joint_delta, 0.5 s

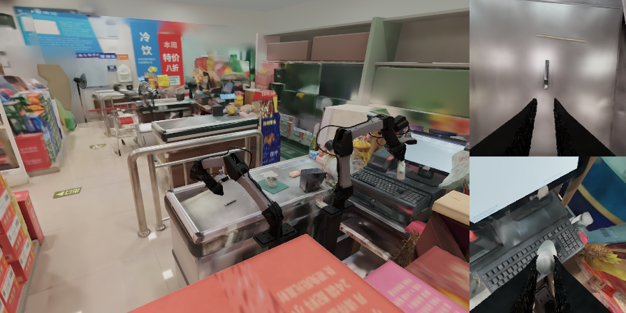R joints -109 77 95 -77 13 10, -132 -501 329, -37 -40 -84, -82 57 9, 23. L joints 23 141 122 -85 33 114, 423 312 74, 1 -58 -81, -100 -4 2, 28. Camera -743 891 836, 80 -47 -37, -50 -87 0

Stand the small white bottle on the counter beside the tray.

R611474530416458531484 L500500500500500500501
